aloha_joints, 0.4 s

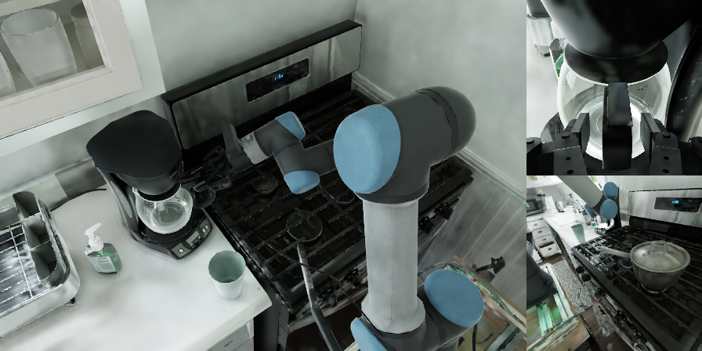R joints -189 -67 119 -164 -33 -64, 600 250 180, 34 80 -50, 92 -39 -1, 40. Camera -59 516 991, 53 -38 -75, -58 -81 0
[-3.301, -1.170, 2.070, -2.859, -0.568, -1.110, 0.47]

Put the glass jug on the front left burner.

[-3.288, -1.152, 2.059, -2.888, -0.576, -1.088, 0.47]
